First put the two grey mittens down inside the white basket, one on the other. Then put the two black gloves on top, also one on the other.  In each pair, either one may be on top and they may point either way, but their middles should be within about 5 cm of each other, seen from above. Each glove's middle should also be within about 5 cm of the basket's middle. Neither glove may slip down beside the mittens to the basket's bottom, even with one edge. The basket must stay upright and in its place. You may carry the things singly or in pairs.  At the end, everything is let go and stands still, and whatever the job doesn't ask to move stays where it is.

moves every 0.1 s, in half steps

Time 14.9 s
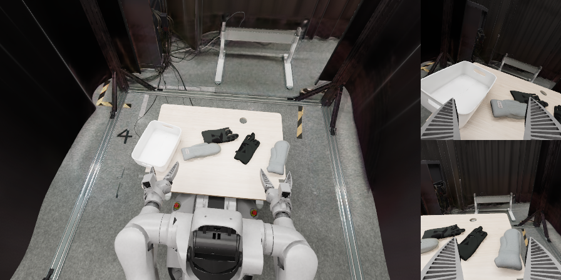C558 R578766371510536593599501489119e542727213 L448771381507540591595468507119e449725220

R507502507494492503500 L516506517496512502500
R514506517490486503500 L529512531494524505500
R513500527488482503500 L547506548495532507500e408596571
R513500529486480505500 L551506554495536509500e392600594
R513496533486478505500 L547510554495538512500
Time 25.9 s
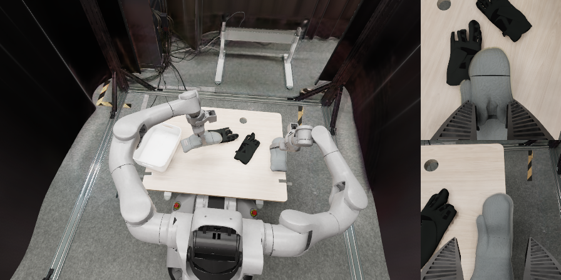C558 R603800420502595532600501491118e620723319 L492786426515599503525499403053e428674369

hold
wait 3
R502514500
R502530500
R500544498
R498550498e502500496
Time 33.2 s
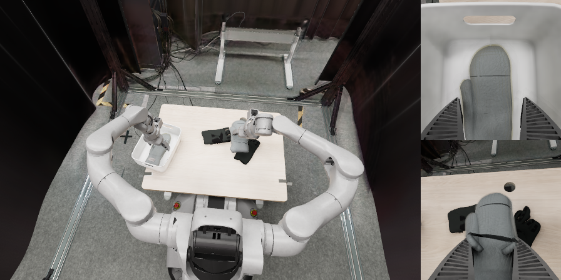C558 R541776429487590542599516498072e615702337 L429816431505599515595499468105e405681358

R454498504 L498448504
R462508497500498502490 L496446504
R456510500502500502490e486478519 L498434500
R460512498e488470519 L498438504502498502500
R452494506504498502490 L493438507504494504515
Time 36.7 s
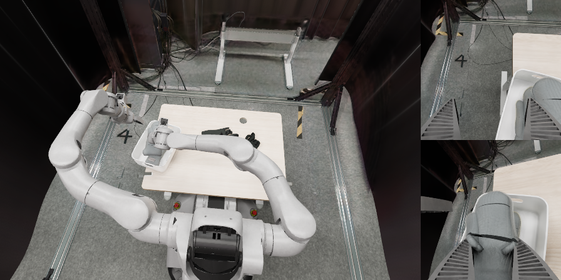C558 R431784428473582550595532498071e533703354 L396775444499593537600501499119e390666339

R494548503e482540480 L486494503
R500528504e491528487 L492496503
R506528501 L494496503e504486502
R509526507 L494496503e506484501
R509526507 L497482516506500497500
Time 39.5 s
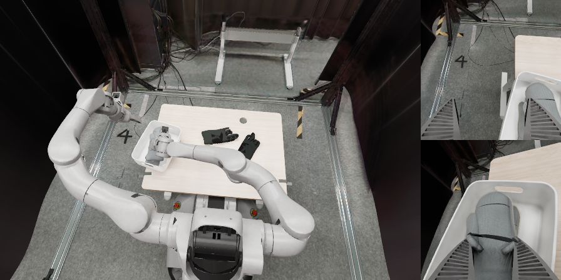C558 R430801429474581552595530500071e528717346 L393774445500593538600500499119e392662340

R497516492
R501518492e499510494
R499514494
R497514494 Le506488503
R501516492 Le509488505
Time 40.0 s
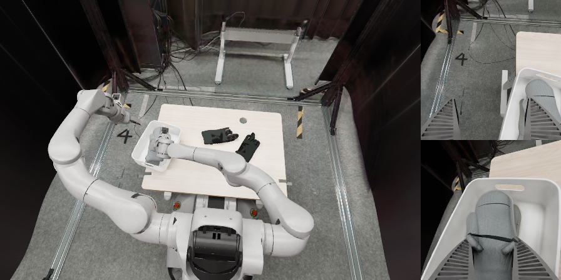C558 R430803429474581552595531500071e527720344 L393775444500593537600500499119e392661340

R501512492498502500536e502500502 L503486514
R501506494498502500536e505496506
R498498496498500502530 L498508496
R496498496498500502506 L498504496
R496500498
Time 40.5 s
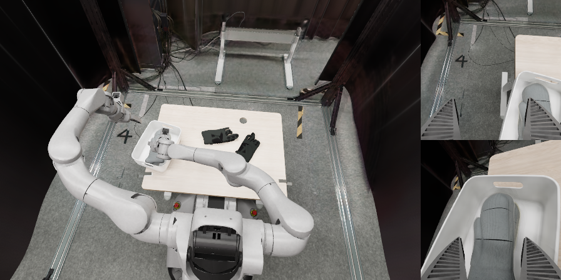C558 R430804428474581552595531499105e527721344 L393774445500593537600500499119e393660341

hold
R498502496
R500502496
hold
hold
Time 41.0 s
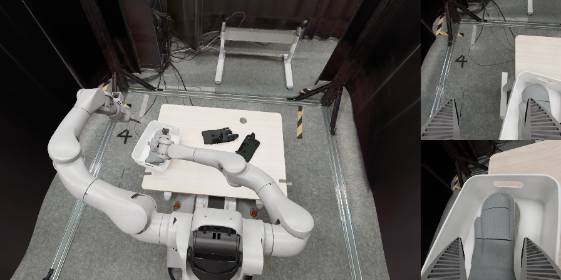C558 R430804428474582551595531499105e527720344 L393774445500593537600500499119e393660340

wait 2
R502470500
R504440500502500500500
R507438509
R525444512508498497515
R539440510510496497515
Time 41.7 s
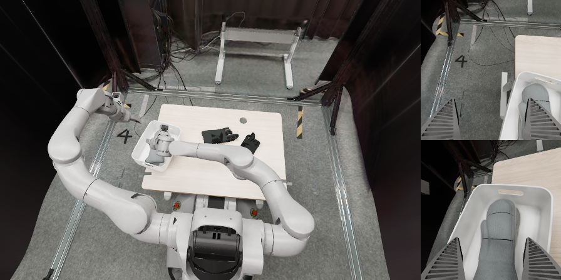C558 R432793426473581552595531502115e534716350 L393774445500593537600500499119e393660340

R534454515508500497508
R546470518508500497500
R559474513510498497500e571468534
R578482517512498497500e583464535 L522504502500502500500
R576484519512498499500 L545506504500506502500
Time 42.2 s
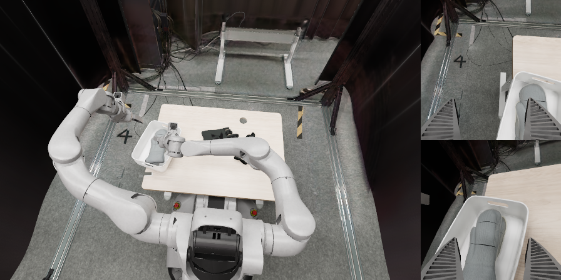C558 R443787428473578556596529506118e548710357 L395774445501593538600499499119e393660341

R576490519510498499500 L556508503500510504500
R576494517510498497500 L562510502502512504500
R578496517510498497500e567462512 L565510504502514504500
R576494515510498497500e563454510 L565508504502514504500
R574486517510500497500 L565508504503514506500
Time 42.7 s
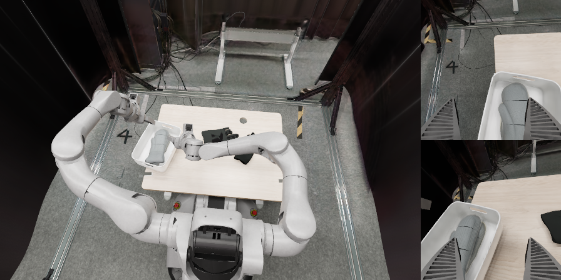C558 R463787430473574561596526511118e567703360 L412776446503592539599503487119e395660343

R572488516510502497500 L567510504503514506500
R574494515510502497500 L567510504500516504500
R576496513508502497500e552466497 L567510504500516504500
R576494513506504497500e548460496 L567510504502516504500
R572486516506504497500 L565510504502516504500
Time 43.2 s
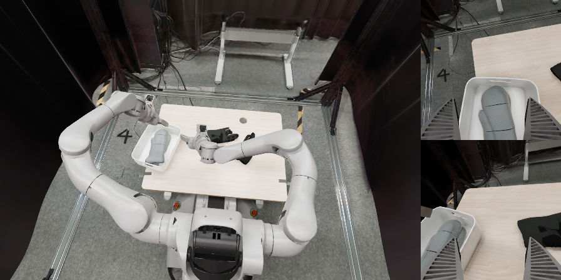C558 R479786431476572565597523511118e579697359 L429778447506592540597505475119e399659347

R572492516506504497500 L563510504502518504500
R574494515506506497500 L565510506502520504500e514512519
R574494513504508496500e533468491 L567510504502520502500e514514521
R573494511504508496500e529464491 L562524492498520502500
R570490514504508496500 L564518498498520502500
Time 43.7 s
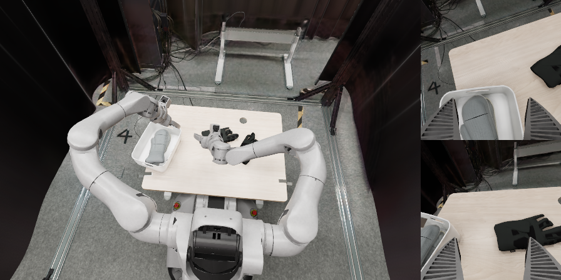C558 R497786433481571568598520506118e588692357 L445780448511591540591507459119e403660351

R572492514502510496500 L567512506500522502500
R576494513500512496500 L565512508502522502500
R577498511499512494500 L565510506502522500500e522514522
R579500511497512494500e519468490 L565510506500522500500e524516522
R577500509497514494500e515464493 L560520499498522500500
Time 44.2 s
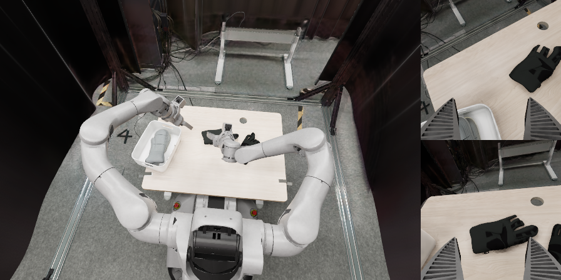C558 R517787435492573568599515496118e596686354 L465782450520590538580507440119e411662358

R570488516499514494500 L560520501498522500500
R573494511497514494500 L565514506498524500500
R579500509495514494500 L567512508498524500500
R579502507495514494500e511472491 L567512508500524500500
R579504509495516492500e506468495 L565514508500524500500
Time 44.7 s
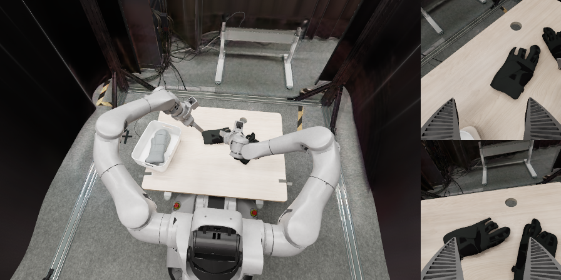C558 R535787437503576565598510483118e600681351 L482785450528591531565505425119e421664364

R570494516497516494500 L565516506498524500500
R572504514495516494500 L563522506498522500500e548528524
R577516509493516495500 L563528508498522500500e548534524
R575524507493516495500e500488498 L556542501496522500500
R573530505493516495500e494490503 L556542503496522498500
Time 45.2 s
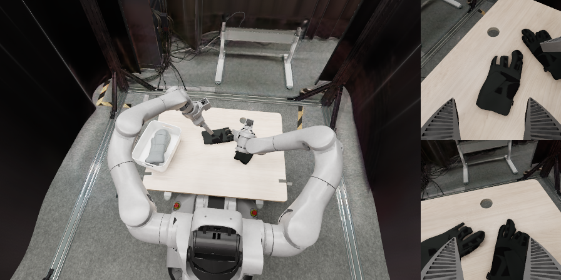C558 R552791439515579559595505469118e601679350 L498791452535591522548503413119e434669370

R553526513495512494500 L549542504496520498500
R543528510496510496500 L539542505498518500500
R536534501496508496500 L528536503500514500500
R522522498498504496500 L516522501500508500500
R518520498498504498500e491500507 L508520501500506502500
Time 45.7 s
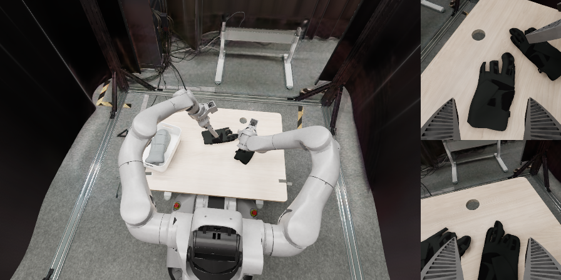C558 R560797440521580556593502463118e599681351 L506798452538591516537501407119e445676372

R520520500496506498500e491500507 L508520503500506502500
R519514506 L510520503498506500500
R512514503500502498500 L506518503
R510514499 L504516502500504502500
R512512499498502498500 L502514502
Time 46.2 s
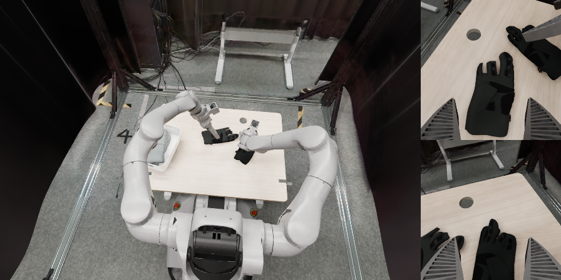C558 R562800441523581554592501461118e598682352 L508801452538591514533500406119e450680373

R512510501 L502512502500504500500
R510512499498504498500 L502512502
R510512499 L502512502500502502500
R508508499 L500510502
R506504499 L498506502
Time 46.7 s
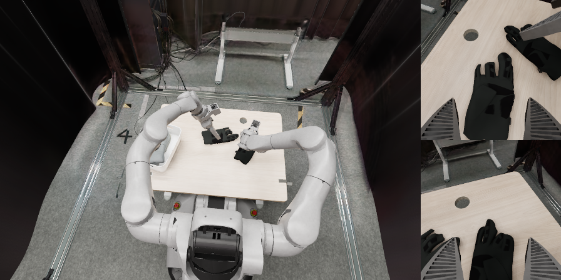C558 R564802441524581553591500459118e598683353 L510803453539591513531500405119e453682373

R504502500 L496504502
L494504503
L494504503
L496502502
hold
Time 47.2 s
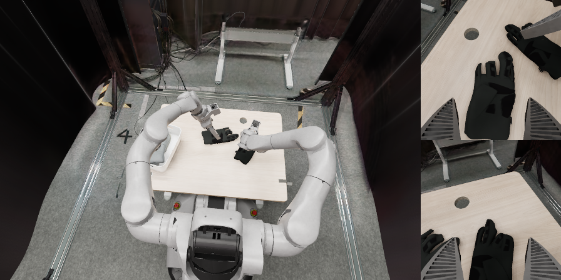C558 R564802441524581553591500459118e598683353 L510804453538591513531500405119e453683373

hold
hold
R502524498 L500524500
R502548498 L500548498
R500564500 L501566494
R498570500 L502572496
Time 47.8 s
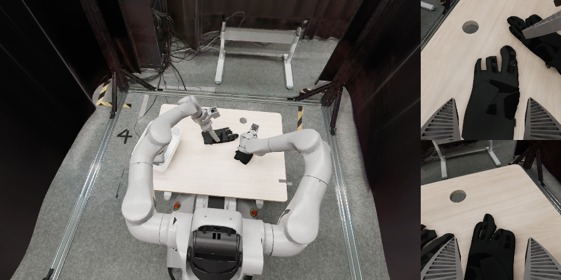C558 R565812441525581552591499458118e596689353 L509813453538591513531501405119e457689372

R498558500 L502560496
R498542500 L503546494
R498524504 L504528496
R498514504 L502518496
R498504504502498500460 L500508498500502500460
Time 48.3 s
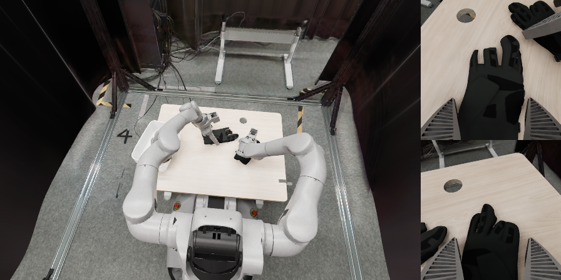C558 R565820440525582552591499458109e594696354 L509821453538591513531500405111e463698370

R498498504502498500460 L500504500500502500460
R498498504502500500460 L502500500500500500460
R498496504502500500460 L502500500500500500460e490496503
R498496504502500500460 L498500500500500500460
R498498504502500500460 L491508495498498500460
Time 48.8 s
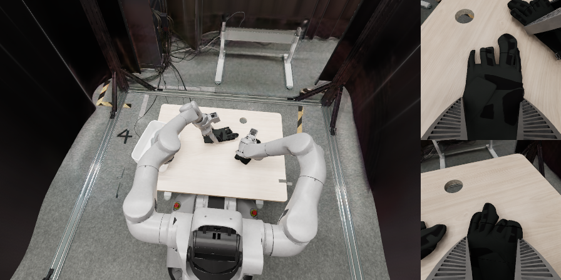C558 R565820440525581553591499459082e594695354 L510822452539591513530500405092e462698370

R500480502 L496482500
R500464500 L500462502
R504434504 L499430508
R502414504 L499406512
R502404502e529442485 L499394516
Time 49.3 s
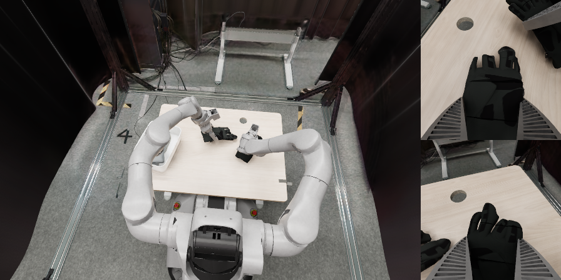C558 R565807440525581553591499459082e597687353 L509810450538592511530499405092e454688372

R498402504e529444483 L504390518
R502404504 L506390518
R500402504 L506388518
R498438504 L507426513
R498476504 L509462513
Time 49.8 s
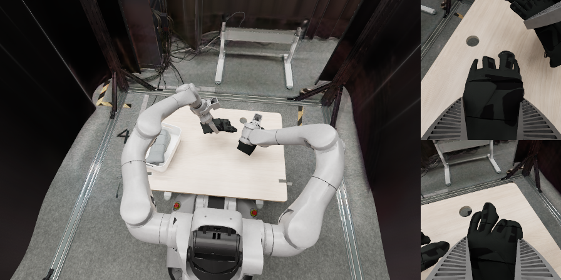C558 R565788441525581554591499459082e601676350 L509791452538592512531499405092e448675372

R500498496 L509482509
R500498496 L509484509
L509484509
L509484509
L501492506
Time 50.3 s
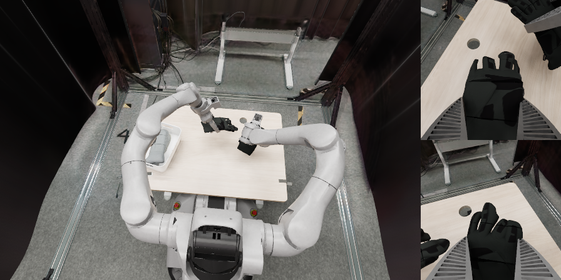C558 R565788441525581553591499459082e601676350 L510790452538591512530500405092e448674372

L500496502
hold
hold
L482488496500494500490
L465476489500488500490
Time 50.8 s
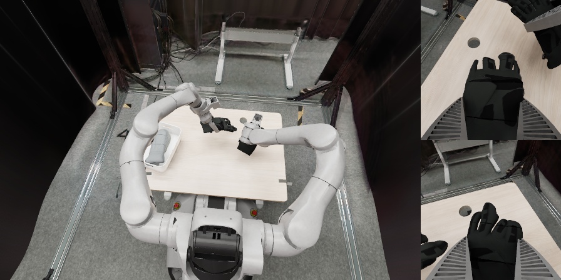C558 R565788441525581553591499459082e601675350 L507789451538592513533500405092e444673371

L449464487498484500490
L442460485498482502490
Re494486503 L440462485498480502490
Re492486503 L440464483498482500490
R498498504 L436468484498480500490
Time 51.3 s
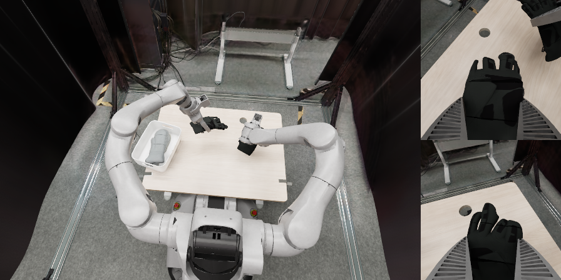C558 R564788440525581553591499459082e600674350 L495781447535592516545498411092e430666368

L436472482500478500490
L434478480500478502490e429498472
L432482480498478502490e433504470
L429496472496476500490
L429498472496476500490
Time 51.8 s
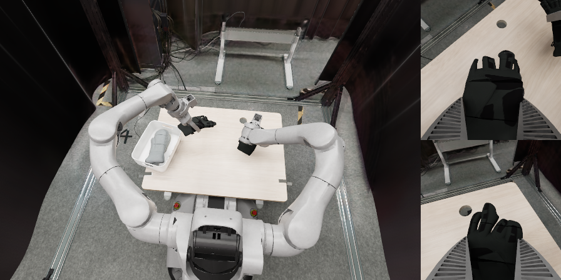C558 R564788440525581553591499459082e600674350 L477776441530593522564498423092e413665360

L429498474498476500490
L432498478500474500490
L432500476500474500490
L431502474500474502490
L431500474500472502490
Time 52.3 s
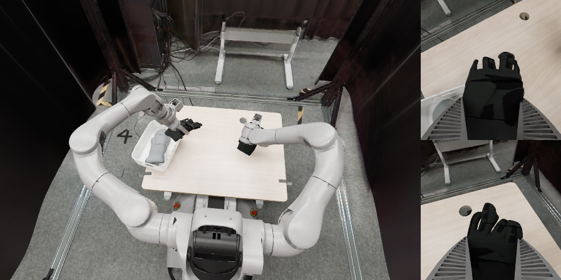C558 R564788441525581553591499459082e600674350 L461776434523593527580498439092e400666351

L432498476500472502490
R482488502500496502490 L430498478502472502490
R464474501502494502490 L434496480502472500490
R446464503504492502490 L436496480502472500490
R442460503504492502490 L434496480504472502490
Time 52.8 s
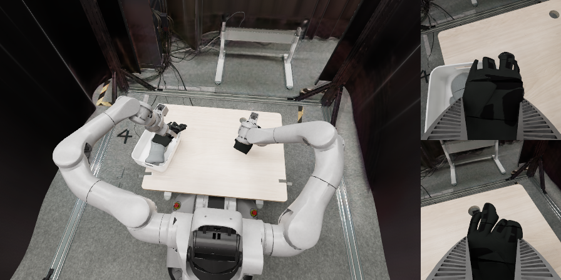C558 R558784441522580555592501462082e599672351 L446776428515594532591499458092e391668341

R440460503506494501490 L436498480504472502490
R440462503506494501490 L436500480504472500490
R438468502504492504490 L440512481504472500490
R436470502504492504490 L442524479502472502490
R434474502506492501490 L458542484502476502490
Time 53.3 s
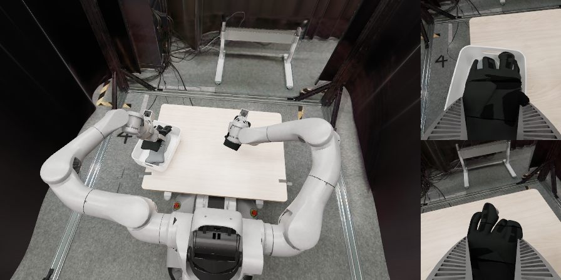C558 R541775442516578560595505469082e593669353 L429780422504593537598502483092e383672329

R434478502506490501490 L471556489502480500490
R432484502504490502490 L483566493500488500490
R428486503504490504490 L492570497
R428492503506492503490 L500566498
R430494502506492503490 L502562498
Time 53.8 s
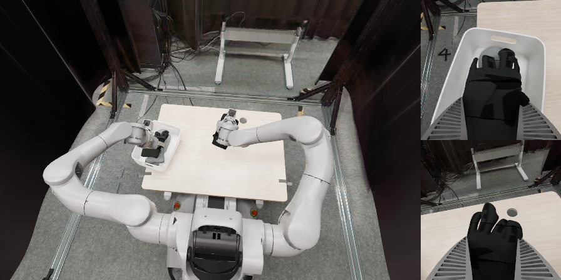C558 R524772442509576565597509476082e586669356 L426796421502593537599502490092e383676330

R428496503504490502490 L502546500
R428498503504490502490 L502534502
R428498501504490504490 L500516504500498500529
R428498501504490504490 L500506502500498500529
R424498503504490504490 L500500502502500500525
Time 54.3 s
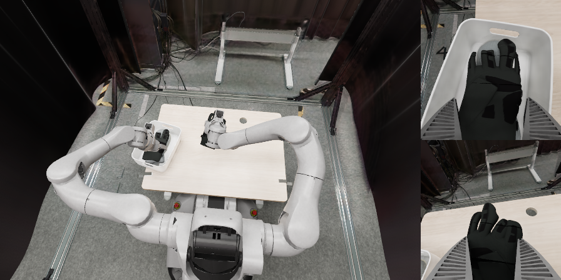C558 R507772442502574568598512484081e578672359 L426802421502593537599502490117e384678332

R424498501502490504490 L498500500500500500505
R426498499502490504490 L496472500496500502500
R427500497502490504490 L494442499491502507500
R449502497500494504490 L495448507495502509500e511468515
R450502499500494502490 L482460506493504511500e516468521
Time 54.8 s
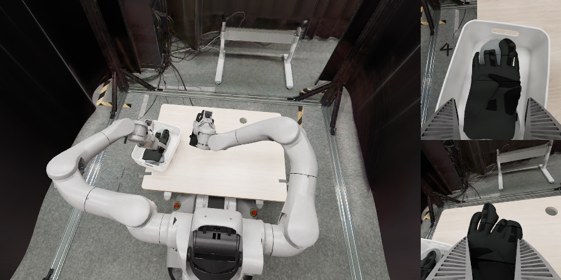C558 R494771442496573569598515490081e571675361 L425796419498595532599505489119e385675333

R436502498500492502490 L471450511491504513500
R423502493500490504490 L459458510489504515500
R425504493500492504490 L454472504487506515500
R425504493500492504490 L454480502489506513500
R425506491498492504490 L454486502489504513500
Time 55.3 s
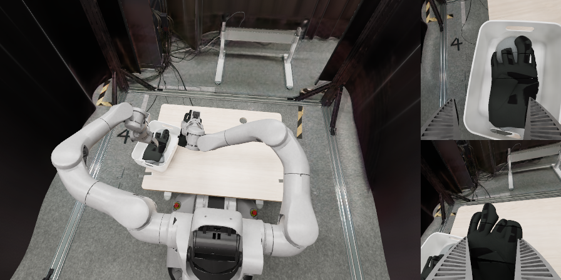C558 R475771442489572569598518496081e561679362 L414788420487597522597516483119e390668340

R425506491498492504490 L454490500491502513500e524474524
R427506491498492504490 L456494498493502513500e524474520
R425506489496492504490 L461482512497502508500
R425506489496492504490 L461488508497500506500
R427506489498492502490e461540495 L460496502499500506500
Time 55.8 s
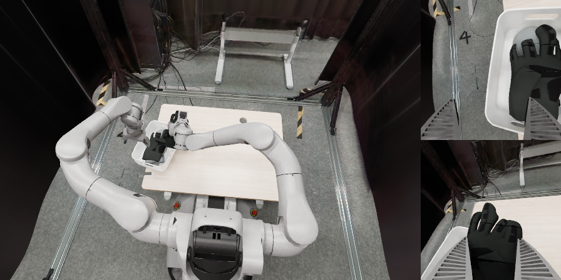C558 R457771441482572568598522502081e551684361 L403787419479596516595524482119e394664344

R427506489498492502490e461544494 L462496499499500506500
R431512490496494502490 L462496497498498504500e504486500
R431512490496494502490 L462496499500496504500e504484498
R429514488498494504490 L467486513504496502500
R428520486496494504490 L467490511504496502500
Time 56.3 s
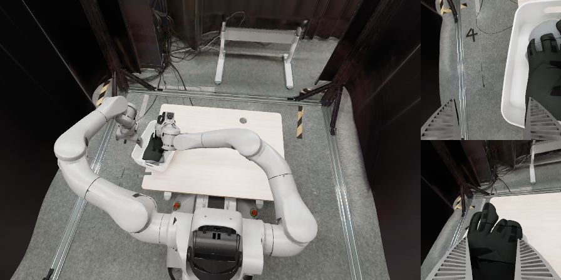C558 R441773440477572566597524507081e540693358 L393786419476596515595527483119e394663343

R435536488496494502490e454558476 L464496499
R443546487496494502490e457566472 L466498499502496502500
R467566487496496500490 L468496499
R477570490 L466496501502496500500e499488492
R489566493 L466496499502496500500e499484492
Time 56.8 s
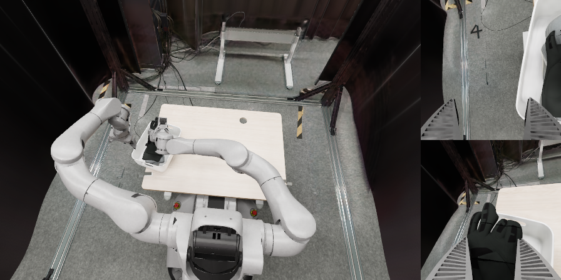C558 R431785439474572564596526509081e531706352 L385787417474596514595528486119e393663341

R495558490 L469486515506496501500
R499546490 L483490512
R499534494 L492498505
R500520496498498500539 L498498504
R503514494498500500539e504500502 L498498504e504490502
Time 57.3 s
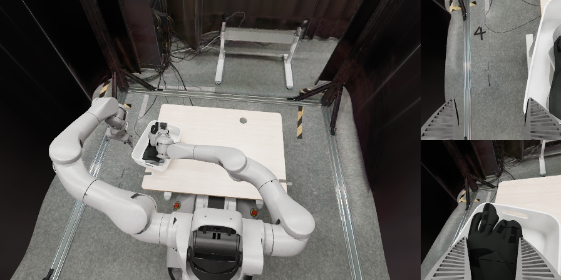C558 R430794438474573563596526510099e529715348 L381786418474595515595528488119e392662341

R504504498500500500533e502492504 Le504490502
R500496502500500500507 L503492510
hold
hold
hold
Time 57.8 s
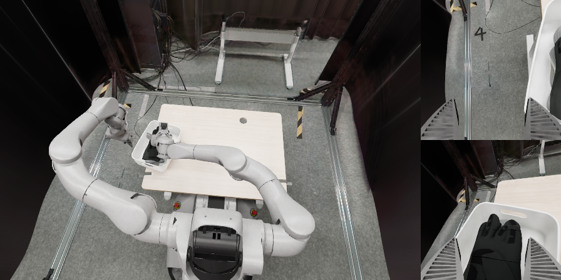C558 R431794438474573563596526510118e530713349 L381786419473595516595529488119e393661341

R498470498
R498440500
R504444504
R507442505
R506434503 Le511484505
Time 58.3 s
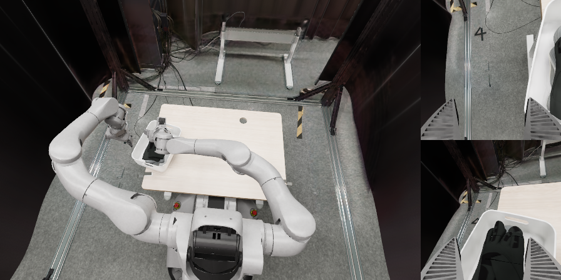C558 R430781437473573563596527510118e532707352 L381786418474595516595528488119e393660341

R506432503e513472515 Le512482505
R506456503e509484509 L503488514
R506468503
R506466501 L495506492
R504466502 L495502494
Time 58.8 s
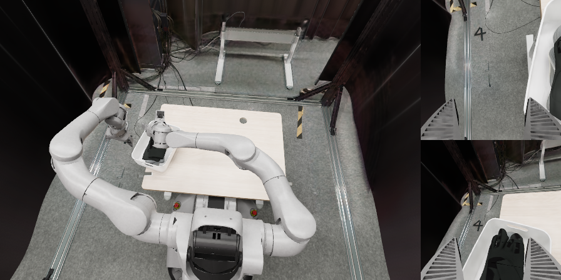C558 R430769438473573563596527510118e533701354 L382786419473595516595529488119e394659341

R504474502
R504478502 Le511484505
R504484500e505472506 Le512484505
R504486500e503470506 L501492510
R502480504
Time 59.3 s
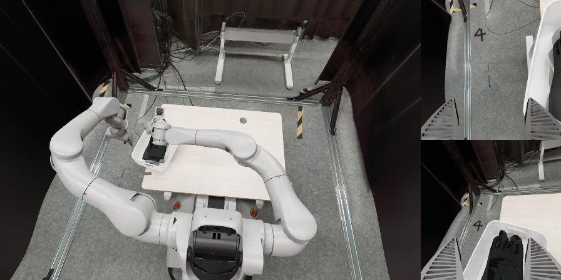C558 R430765437473573563596526510118e534697355 L382785419474595517595528488119e395657342

R502486504 L498504496
R504490504 L498504496
R502490502
R502492500
R504496500e500482502
